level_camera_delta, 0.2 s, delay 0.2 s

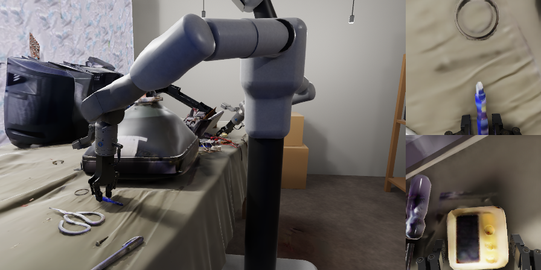R 117 347 1625, -48 69 55, 75 0 66, 72. L -291 342 741, -15 98 10, 53 0 85, 24. Camera 359, 0 21 98, 100 0 0

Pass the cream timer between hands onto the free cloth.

R498501501500500500501 L500500500500500500501
